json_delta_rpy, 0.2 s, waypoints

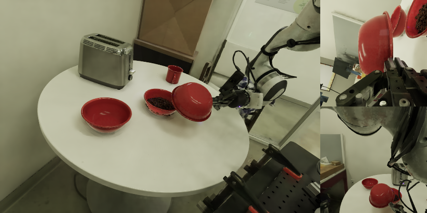R 458 -144 121, 24 97 -4, 30 -12 -95, 6. Camera 170 419 433, 58 -60 -55, -59 -78 23

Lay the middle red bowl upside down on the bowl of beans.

{"arm": {"position": {"x": 40.4, "y": 5.9, "z": 5.4}, "rotation": {"roll": 0.8, "pitch": 7.3, "yaw": -5.3}, "grip": 0.00}}
